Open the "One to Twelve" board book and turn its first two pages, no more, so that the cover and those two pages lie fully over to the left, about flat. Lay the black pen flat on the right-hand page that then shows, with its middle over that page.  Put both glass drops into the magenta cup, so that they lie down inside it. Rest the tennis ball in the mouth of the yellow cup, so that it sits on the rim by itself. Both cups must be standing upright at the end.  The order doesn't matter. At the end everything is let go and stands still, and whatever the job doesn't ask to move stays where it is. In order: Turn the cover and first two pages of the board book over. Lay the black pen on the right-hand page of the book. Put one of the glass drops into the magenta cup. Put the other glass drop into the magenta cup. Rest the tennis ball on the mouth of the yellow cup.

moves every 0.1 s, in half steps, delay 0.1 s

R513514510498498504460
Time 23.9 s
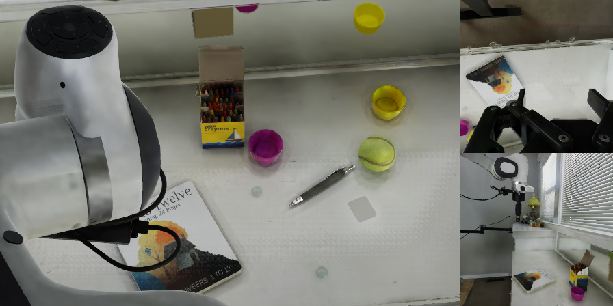C561 R449709344478598497402478499088e513630237

R526530521498496510460
R542548534496494516460
R551562544495492522462
R550564546495494522472
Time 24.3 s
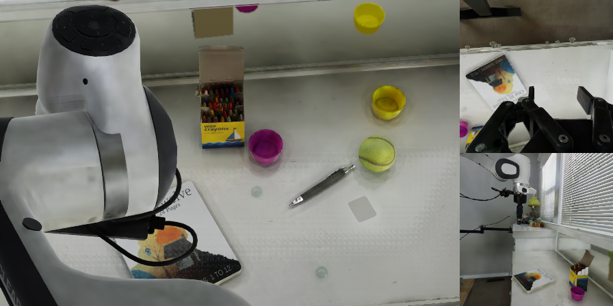C561 R453713346476597495403475498060e513630239

R550566548495492522482
R548564547497492523492
R547564549497492524500
R533546537499494519500
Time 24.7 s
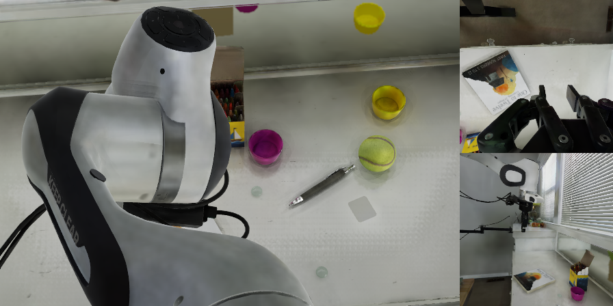C561 R461722352467594491406466495036e514629246

R534548538499494519500
R535550540499494519500
R541556547497492523500
R533544541500494517500
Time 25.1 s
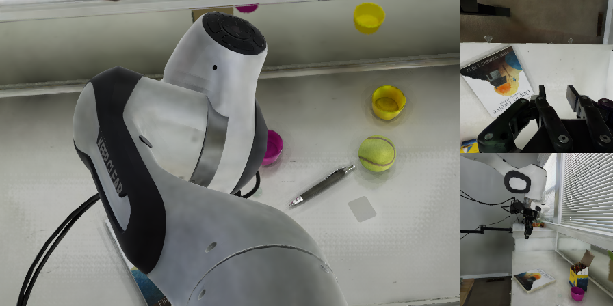C561 R467730356459590488409458493036e513629254

R535548547499494519500
R534550550499494519500
R538556554497492523500
R531542545497494518500
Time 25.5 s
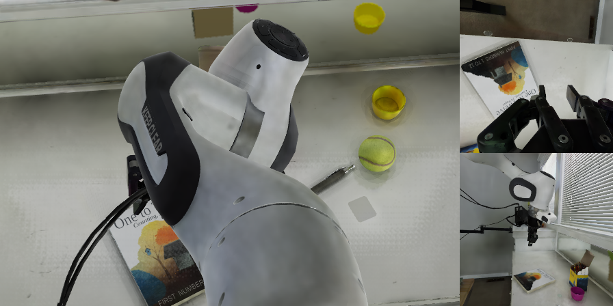C561 R474738361453587485413451492036e513630263

R534546544496494520500
R533550546496492520500
R539556548495492524500
R529542540497492518500
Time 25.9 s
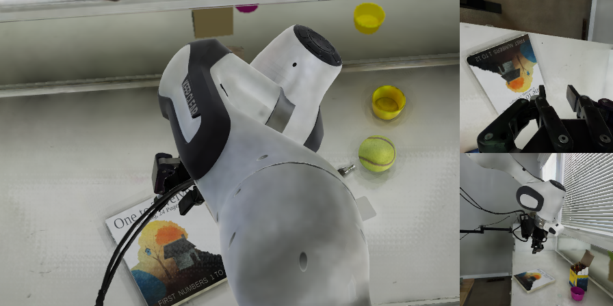C561 R479747366446583482417444490036e513633273

R532550543496492520500
R531554545496492520500
R534560548495492524500
R527546541496494520500
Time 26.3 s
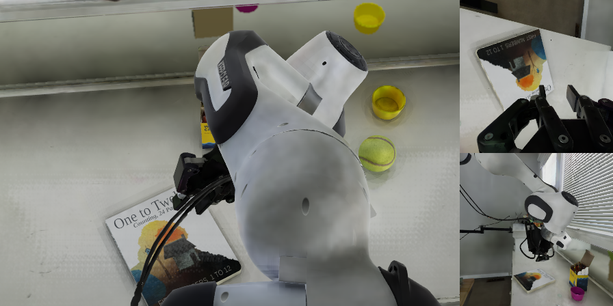C561 R485755370441578479422438489036e513637285

R528554542496494520500
R527558541496492520500
R527560541497492523500
R524552538496494520500
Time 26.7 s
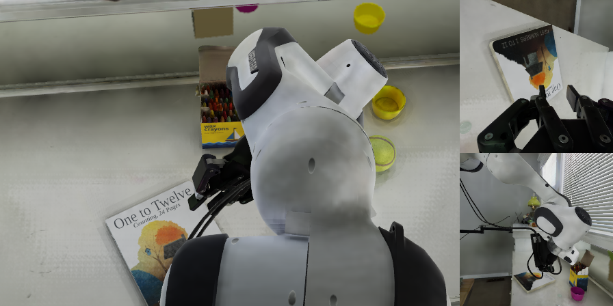C561 R490764374436572475428432489036e515644296

R517550533498496514500
R510542528500498511500
R501532524501498509500
R498524521501498507500
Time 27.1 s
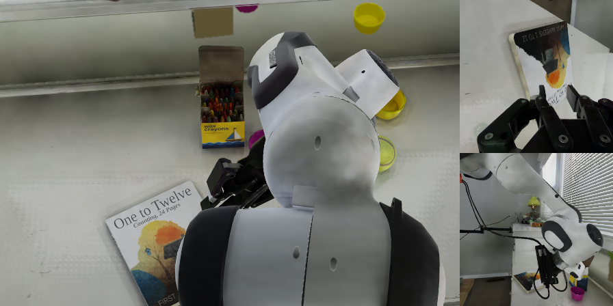C561 R493773377433569472431428489036e516651305

R497516518501500507500
R500512517501500507500
R500512515503500508500
R500512515503500508500
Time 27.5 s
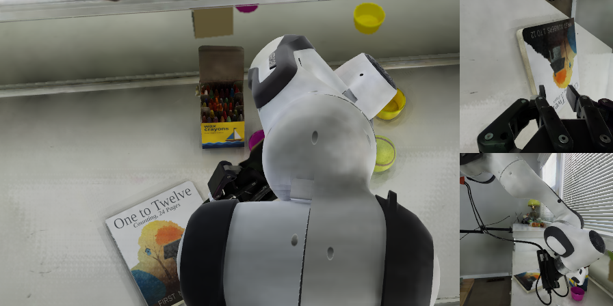C561 R494777378433568471432428488036e517654308

R501514513502502505500
R499510513502502505500
R497504514502502505500
R497500514504502506500
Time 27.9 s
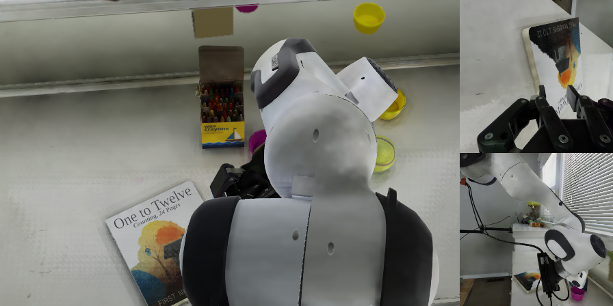C561 R494779378433568471432428489036e517655309

R497496514504502506500
R497496514504502506500
R497496514504502506500
R498498510
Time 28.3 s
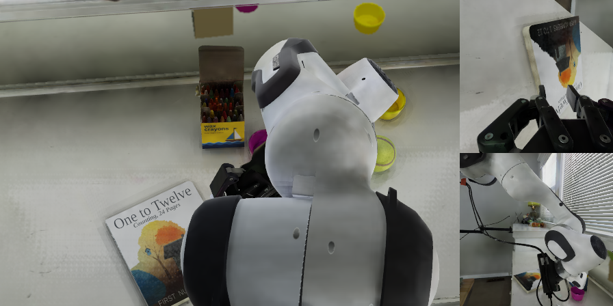C561 R494779379432567472433427488036e517656309

R500500506
hold
hold
hold
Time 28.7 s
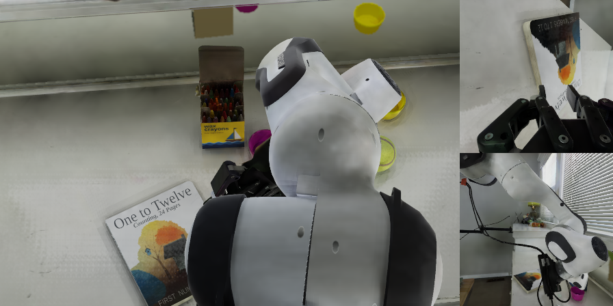C561 R494779380430567473434426488036e518656310

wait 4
R500502500
R502506501
R501510503
R501514503
R501518503
R501520503
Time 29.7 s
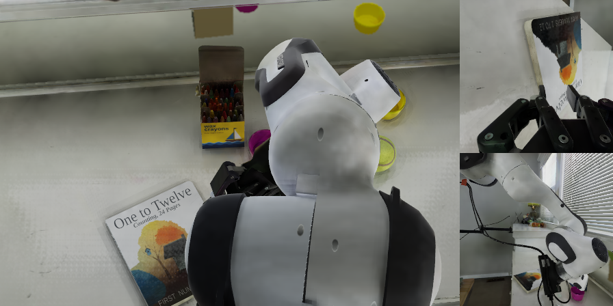C561 R494780380430566473434426488036e518657310

R501520503
R501522503
R502522505
R502522505
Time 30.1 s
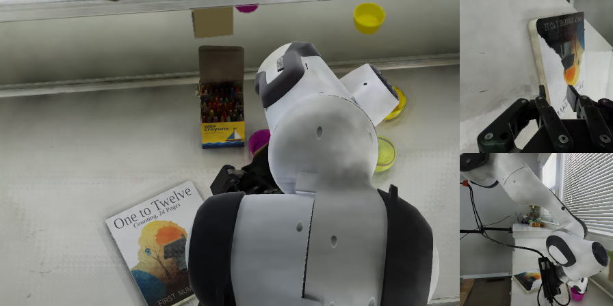C561 R494782379430566472434425488036e518658312

R502522505
R502524505
R501524507
R500500500500500500500
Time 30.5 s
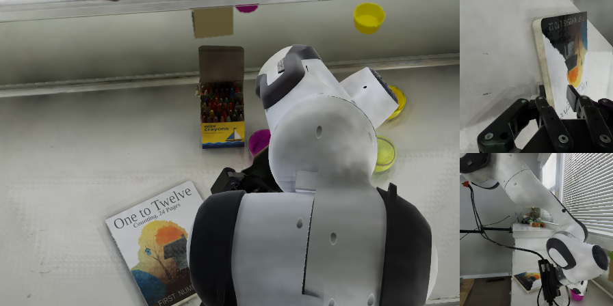C561 R494784379430565472435425488036e518660312

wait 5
R497500497
R491500494501502498500
R488502493
R484502491502504496500
R483502489502506494500
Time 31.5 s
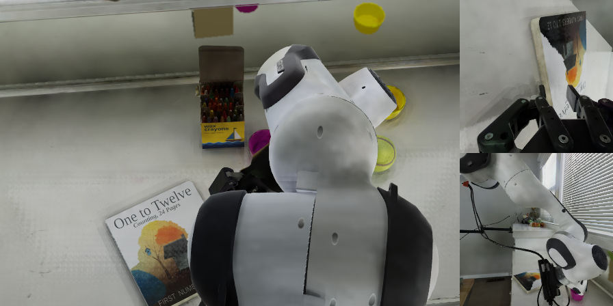C561 R493784379429565472436424488036e518660312

R484502487500506494500
R488502487500506494500
R490500487500506494500
R492500488500506494500
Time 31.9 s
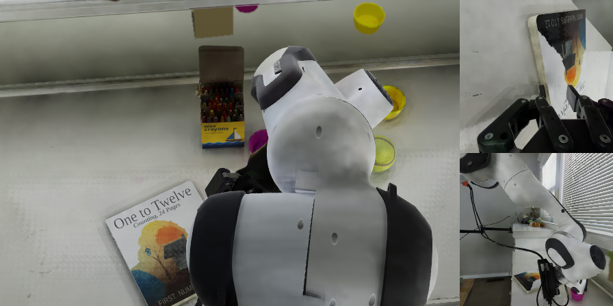C561 R491784379429565472436424488036e518659312

R492500488500506494500
R492500488500504494500
R492500488500504494500
R496500490
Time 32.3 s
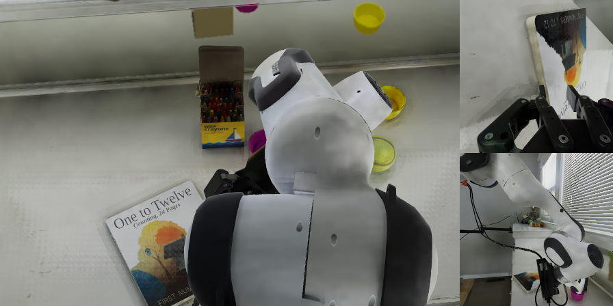C561 R491784379429566474435425488036e518658311

R499500493
R502500496
hold
hold
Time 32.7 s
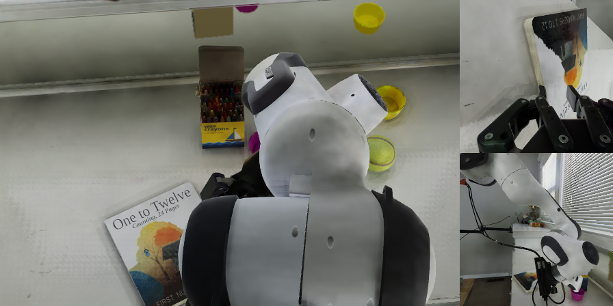C561 R490784378431567475433427489036e517656310

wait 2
R500494500
R497490497
R495476496
R493464495
R490448494
R486434492
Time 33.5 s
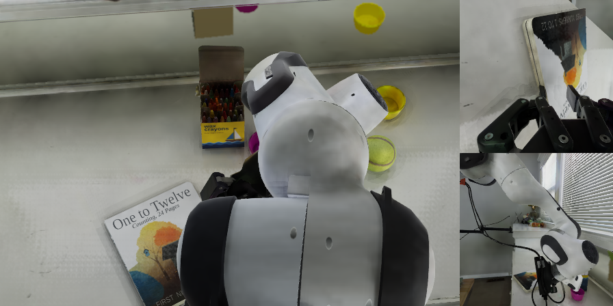C561 R490783378431568475432427490036e516655309

R479420487
R476414484
R469410476
R462408472
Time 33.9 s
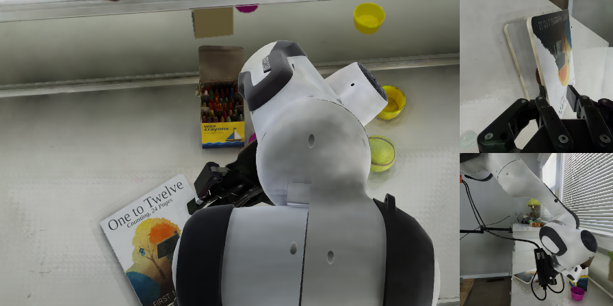C561 R487774378430567476433426490036e516651304

R454412464
R446414459
R439424454
R433430451
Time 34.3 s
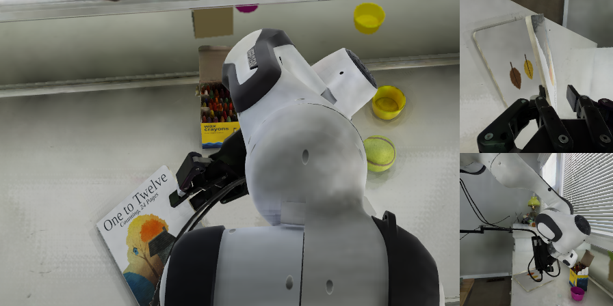C561 R480762375429567476433426490036e514645297

R431440451504492484500
R433448453512488470500
R437458457519484458500
R439462458524482451500
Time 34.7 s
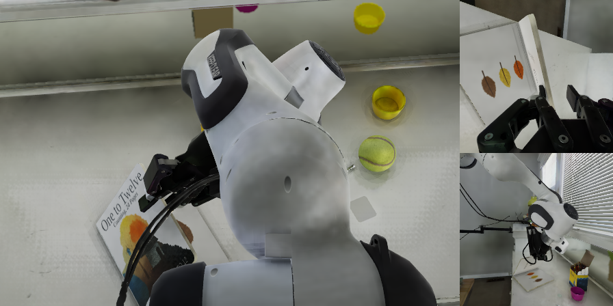C561 R470755369434571475429430487036e511639287

R443468460527482450500
R447474461528482451500
R450482463528484451500
R451488465528484451500
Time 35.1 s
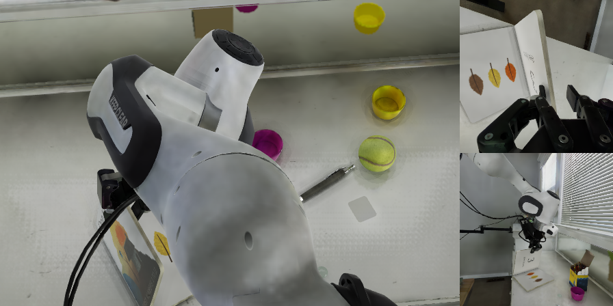C561 R459751363455587479417450474036e508634275

R451504461530486454500
R450518454532486459500
R463520463525490469500
R461532469527490470518
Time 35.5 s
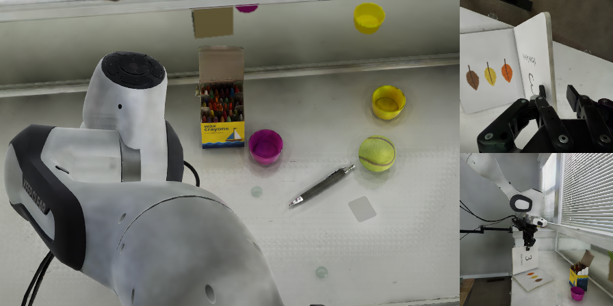C561 R450752356475596488411473463036e506631267

R459540479531488467518
R471530492526490474514
R463540491526492472522
R460554497529496471517
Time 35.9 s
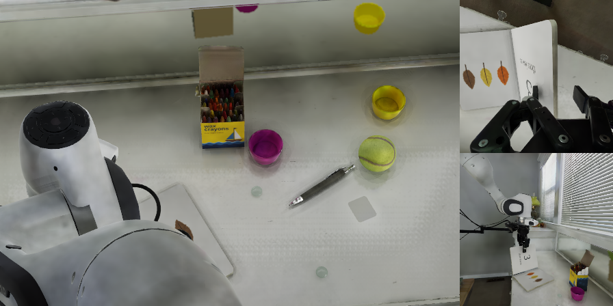C561 R444758351490599499410490458056e504631265

R470546505524496477514
R467560506525496476521
R471570512526496472517
R469580513523496479513
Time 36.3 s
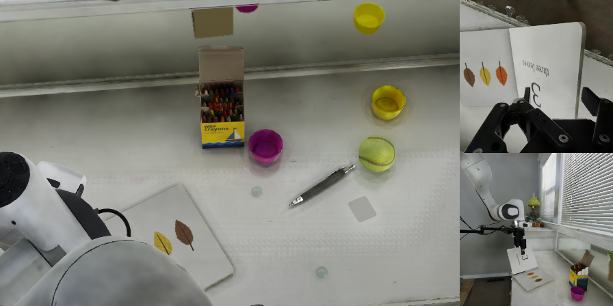C561 R441765348503599511410508457080e500632267

R458588507517496490500
R462586508508496497500
R471580512
R482556518
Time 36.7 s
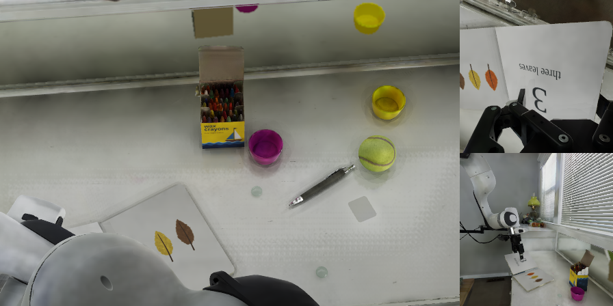C561 R437776346509598519411517457088e496635274

R485540526
R484530528
R475520524504496500500
R468514520504496500500
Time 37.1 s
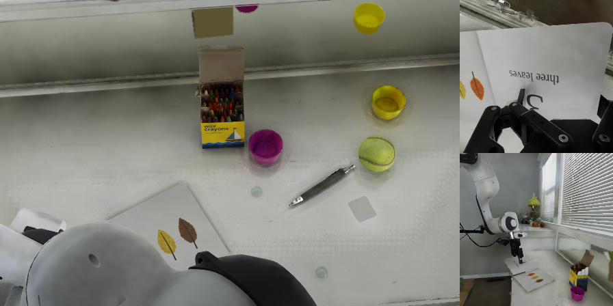C561 R437783345510598518411516457088e493638279

R464508515504496500500
R464506515504496500500
R465504516505496498500
R467504517505496498500
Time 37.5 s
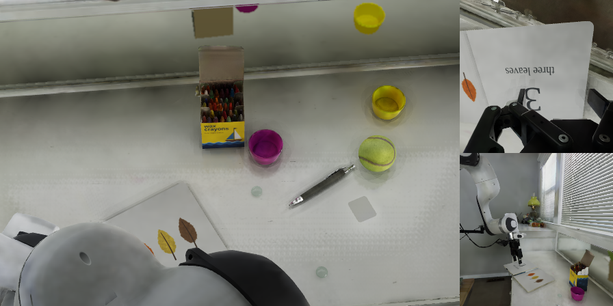C561 R434784344509598518411516458088e491638280

R468506515503496497500
R472506517
R477504519
R483504521
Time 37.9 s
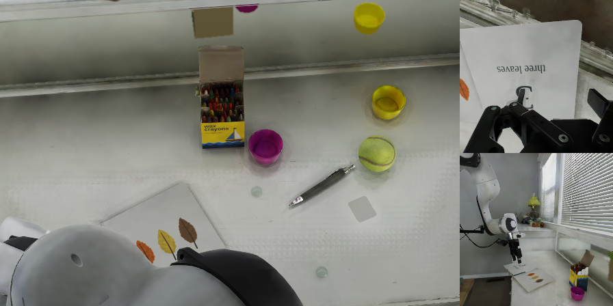C561 R431785343509598518411516457088e490639281

R485502522
R487502521
R487502521
R489502517
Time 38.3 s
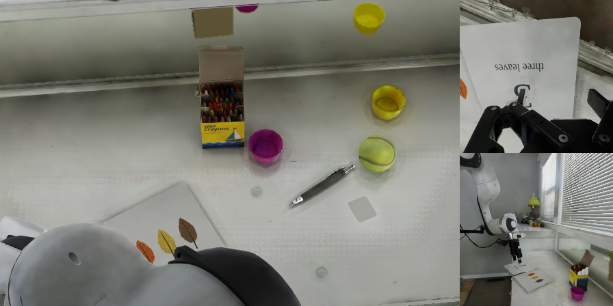C561 R430785344509598519411516457088e490639281

R491502511
R496502505
hold
hold
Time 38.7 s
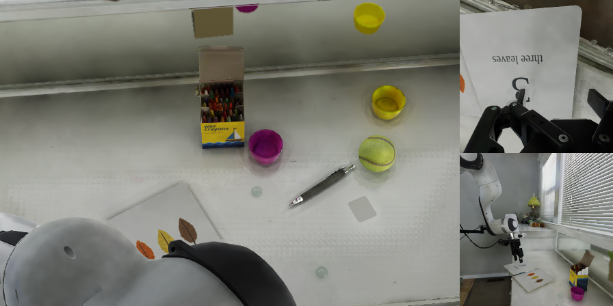C561 R428785345510598520412518456088e489640283

R504498500
R504498500
R504498500
R504498500
R503498499
hold
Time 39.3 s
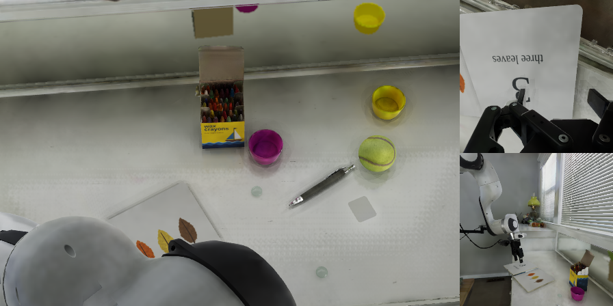C561 R429785346510598520412518456088e489640283

hold
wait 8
R510478502
R519460508
R541448517501508503460
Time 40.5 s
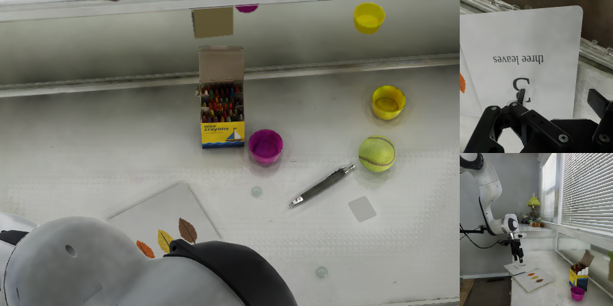C561 R429785346510597520412518457088e489640282

R561442525498516504460
R566450523497518503460
R576458524494522504468
R579466523493528506477
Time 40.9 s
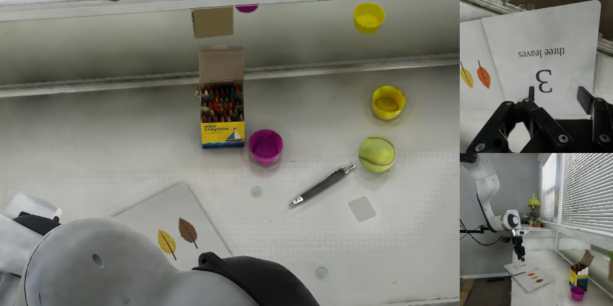C561 R437777350510597521408517464059e494637278

R580472526493530506488
R583476529493532506500
R585478530493532506500
R581482529493532508500
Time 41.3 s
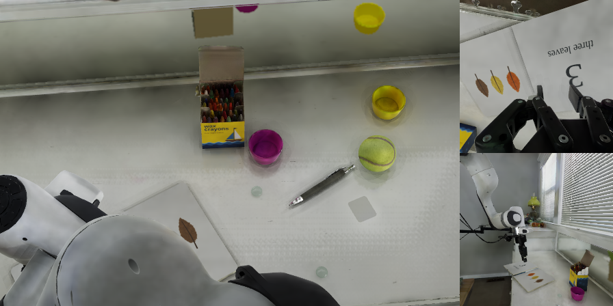C561 R449773356511598518403515479043e499635275

R580484530493532508500
R580486530493532508500
R578486532494532509500
R578488532494532509500
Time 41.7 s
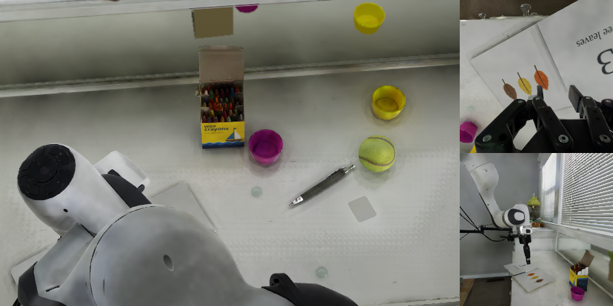C561 R462771361512598515401512497043e502634274

R579490534494532509500
R577492533494532509500
R578494536494534510500
R577494538494534510500
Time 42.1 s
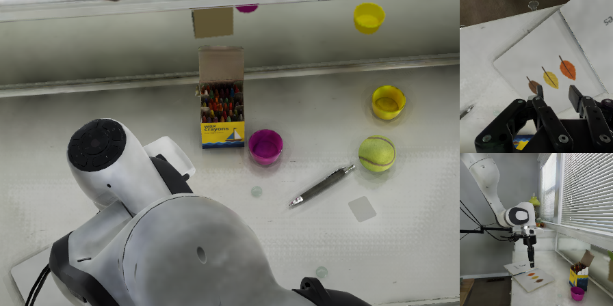C561 R475770366511599512401510514042e505633274

R574494541494532510500
R574494545494532509500
R576498548494534509500
R571502548494532509500
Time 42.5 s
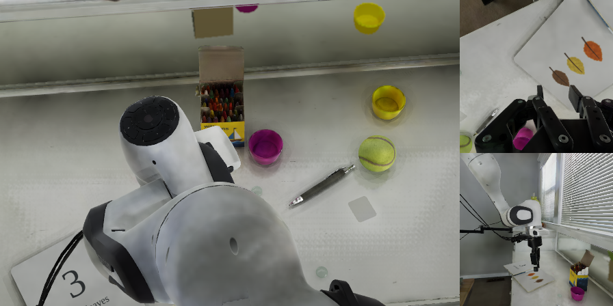C561 R488769371510599509405507531042e508633275

R572508551494534510500
R573512553494536510500
R571516555494534510500
R574518558494534510500
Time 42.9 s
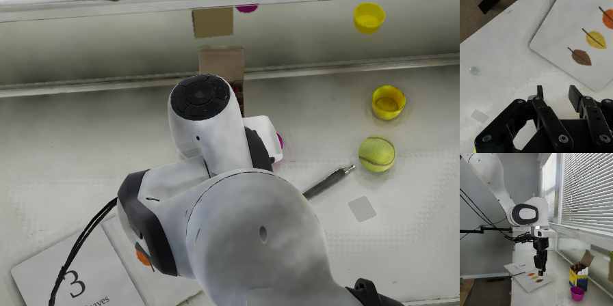C561 R501768376508599507412504547042e510634277

R574520558494536510500
R572520557494536510500
R573524560494536509500
R575526560494538509500
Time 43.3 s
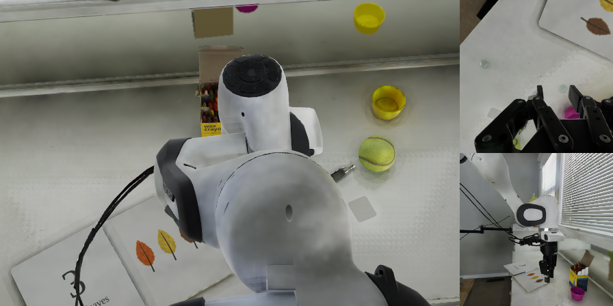C561 R514769381506600504421502562042e512636282

R571528559494536509500
R573532560494536510500
R571534559494536509500
R563536558494534509500
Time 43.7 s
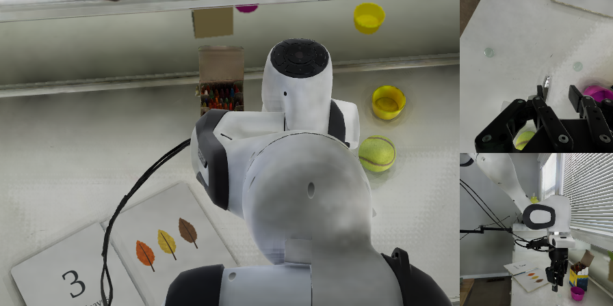C561 R526771387504600502433501574042e514639288

R547532549495526507500
R534536544497518507500
R523538539498510506500
R519538533498506506500
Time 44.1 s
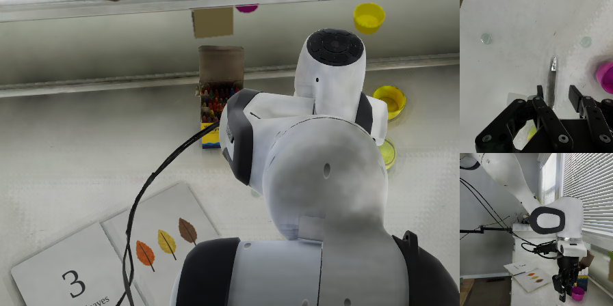C561 R535774391502600501442501581042e516642294

R515536532498504504500
R514532529
R512530529
R512528529
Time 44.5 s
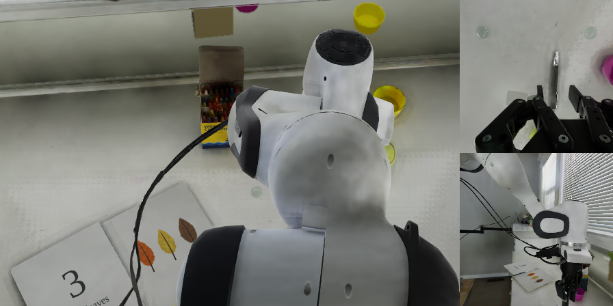C561 R537777393502600500443502582042e517645297

R512528529
R512528529
R508524527
R505520526
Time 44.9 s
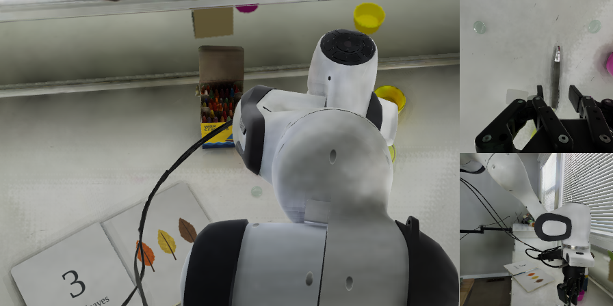C561 R539779394503600499444502583042e518646299

R502518522
R500516522502496505500
R501514518
R501512513
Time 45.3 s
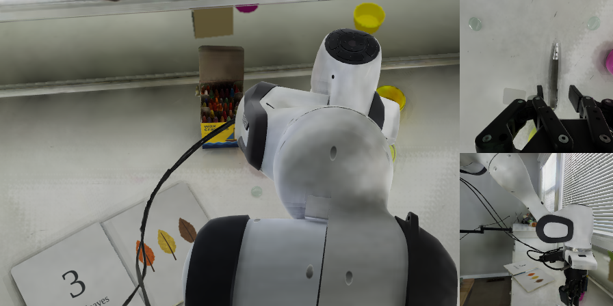C561 R540780395501600499444501583042e518647300

R501506509
R498502504
hold
R496496498
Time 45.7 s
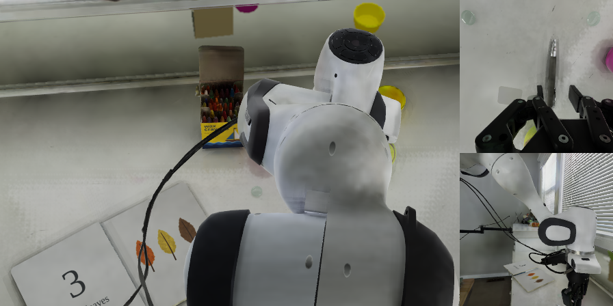C561 R540782397500600500443500582042e518649302

R497496497
R497496497
R498496495
R500496496
R500496496
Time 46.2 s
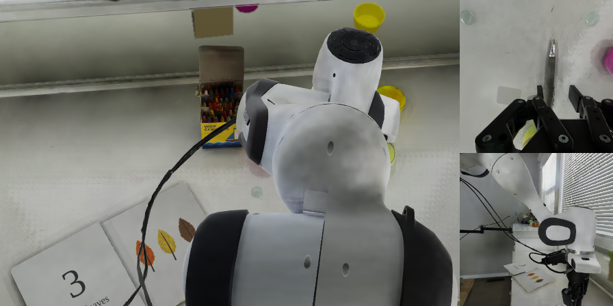C561 R540782397500600500443500582042e518649302

R500496496
R500496496
R498496495
R498496495
R498498495
R498498495
R498500495
hold
